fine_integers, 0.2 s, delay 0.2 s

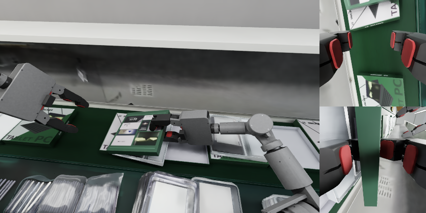R 618 43 129, 27 91 -33, 8 32 94, 2. L 641 384 197, 33 -34 -88, -86 27 -43, 106. Base. Head 0 42. Camera 135 1 715, 74 0 -67, -1 -100 0
61792,4330,12873,3316,24031,17066,151,64113,38411,19666,-16917,24419,-7390,10600,0,0,0,0,7335

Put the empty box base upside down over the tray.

61603,4248,12976,3331,24052,17092,1713,64605,38553,19751,-16865,24261,-7371,10600,0,0,3,-1,7318
